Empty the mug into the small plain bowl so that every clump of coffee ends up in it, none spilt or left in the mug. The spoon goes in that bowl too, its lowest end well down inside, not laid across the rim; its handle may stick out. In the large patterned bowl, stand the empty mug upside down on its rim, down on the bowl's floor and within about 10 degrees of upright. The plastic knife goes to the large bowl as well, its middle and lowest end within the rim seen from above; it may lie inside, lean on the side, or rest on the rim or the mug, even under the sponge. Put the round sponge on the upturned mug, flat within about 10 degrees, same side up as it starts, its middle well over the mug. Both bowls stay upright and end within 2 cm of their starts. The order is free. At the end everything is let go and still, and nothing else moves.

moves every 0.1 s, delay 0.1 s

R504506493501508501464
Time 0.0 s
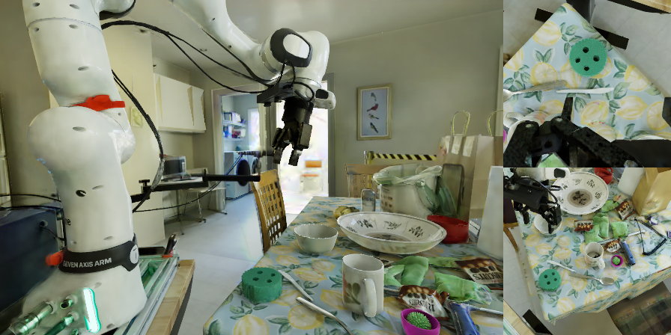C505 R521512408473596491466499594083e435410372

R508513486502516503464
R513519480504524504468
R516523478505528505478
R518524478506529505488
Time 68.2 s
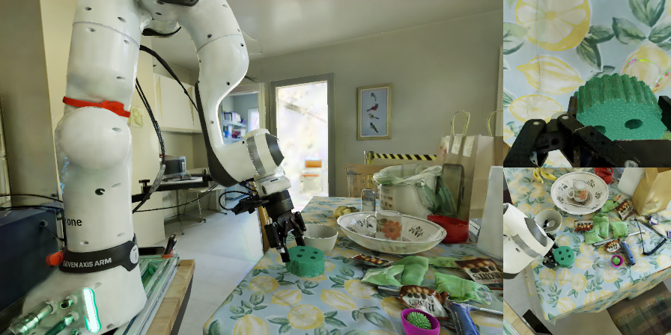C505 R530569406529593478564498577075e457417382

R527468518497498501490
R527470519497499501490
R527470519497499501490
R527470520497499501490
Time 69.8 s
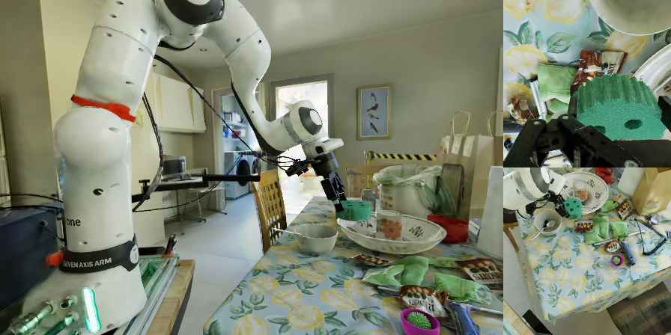C505 R573547433536592483547497588075e467425390

R534502533499494504490
R534502533499494504490
R535501533499494504490
R535501534499494504490
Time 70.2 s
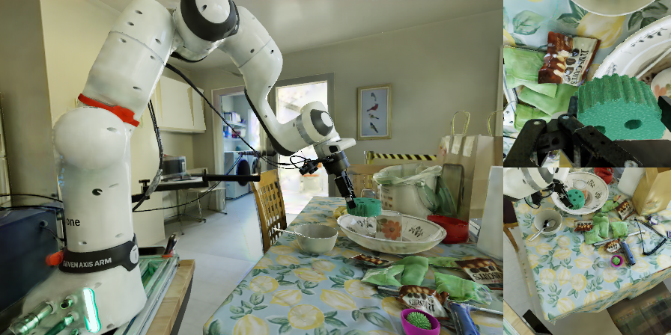C505 R584547441537592486540498592075e474431394

R535501535499495504490
R535502536499495504490
R535502537499494504490
R535502537500494504490
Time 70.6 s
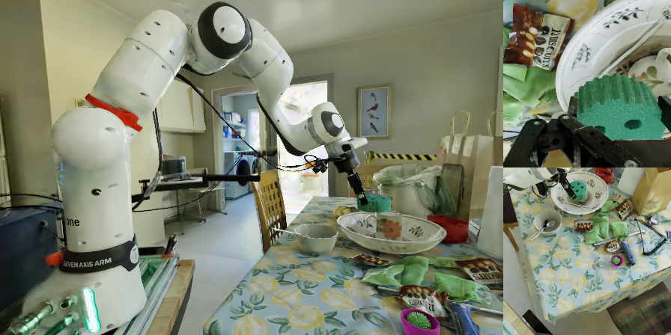C505 R596547449539591487533499594075e481439398

R535502537500494505490
R535501536500494505490
R525501529501496505490
R521506528501497504490
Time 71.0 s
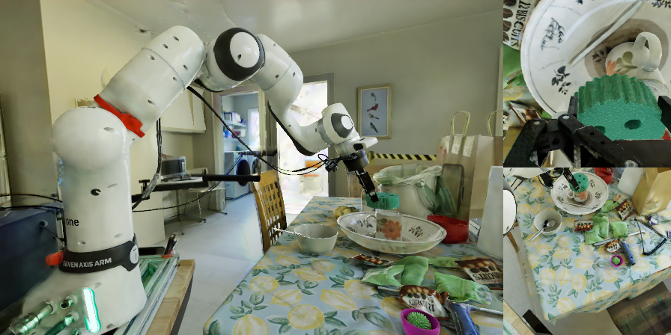C505 R607547456539591489527500596075e487449401

R517509526501498504490
R513509524501498505490
R509512521501499505490
R505513518501499505490
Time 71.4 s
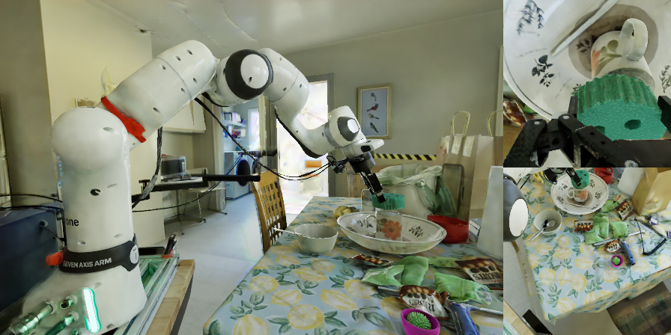C505 R613549460540591490524500597075e492458403

R502513516501500504490
R499511515502500504490
R496508513502501505490
R494506512501501505490
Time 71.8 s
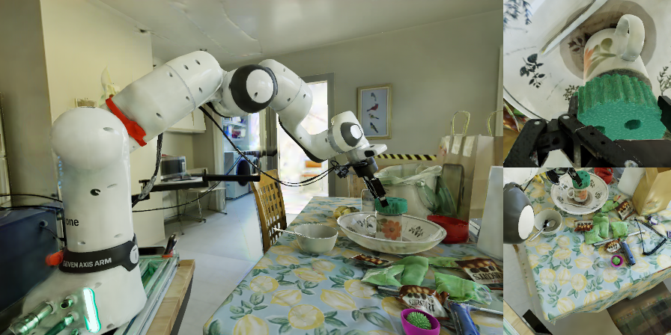C505 R616553461540591490523500597074e494465404

R493506511501501505490
R492507511501501505490
R491507511501501505490
R490504510501501505490
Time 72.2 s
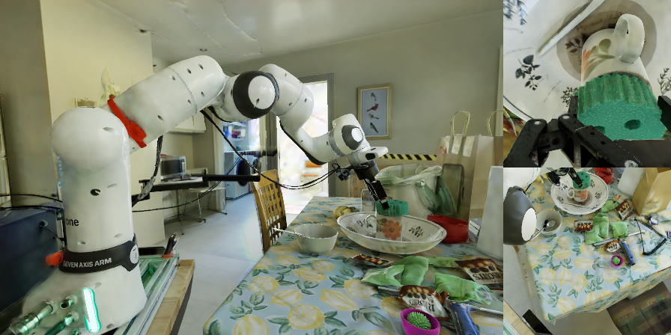C505 R617556462540591490523500597074e494467405

R489502510501501504490
R489501510501501504490
R489500510501501504490
R489500510501501504490
R489500510501501504490
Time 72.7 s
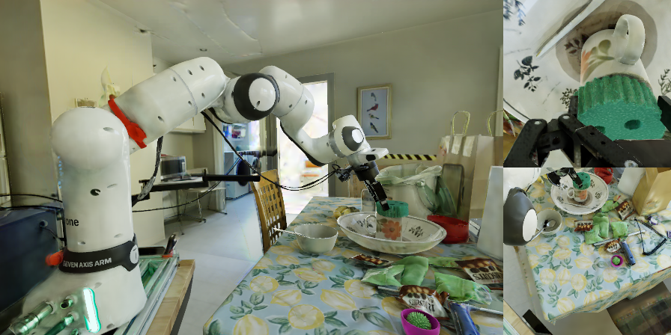C505 R617556462540591490523500597074e495468405

R489500509501500504490
R491501507501500504490
R494502504
R497502501
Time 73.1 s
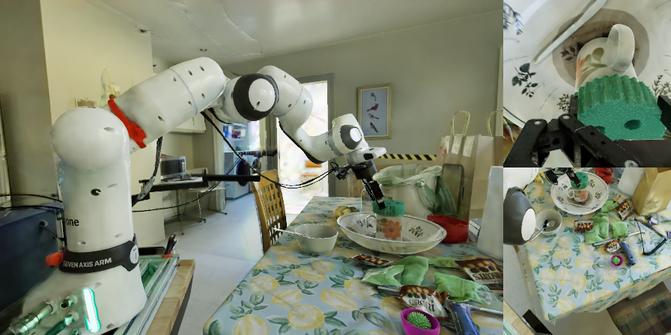C505 R614555465536593491524500597074e494468406

R500502499
R501502498
R501501498
R501500498
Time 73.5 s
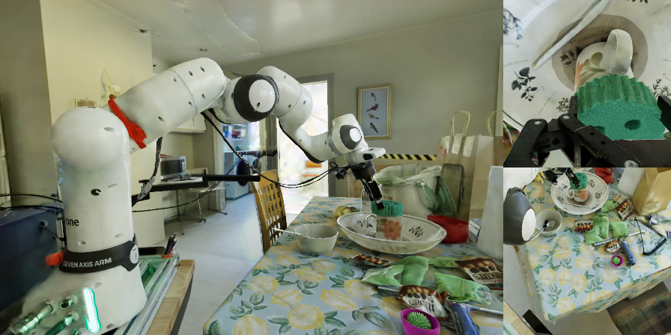C505 R614556465536593491524500597074e494468406

R502500498
R502500498
R502499498
R502499498
R501499498
R501500499
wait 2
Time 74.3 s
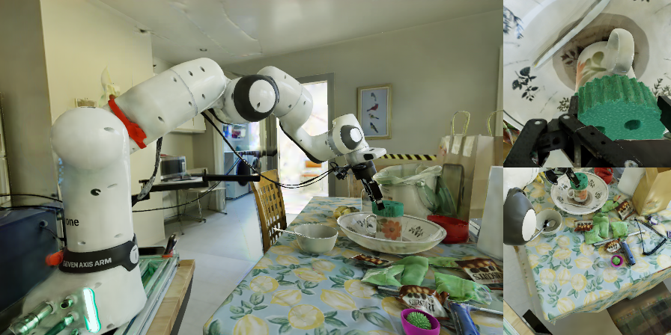C505 R614556464536593491524500597074e494468406

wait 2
R500499500500500499514
R500499501500500499509
R491499502500500499510
R482498504
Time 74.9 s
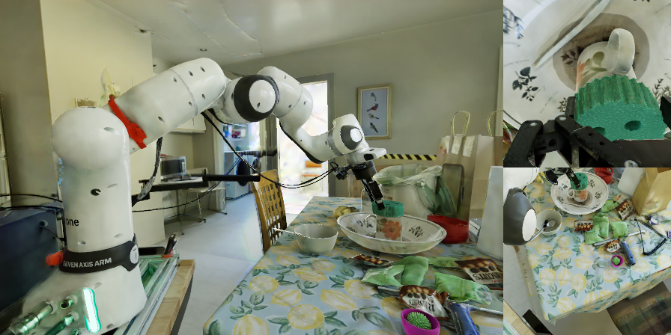C505 R614556464535593491524500597083e494468406

R473489507
R465479508
R461465506
R459456504
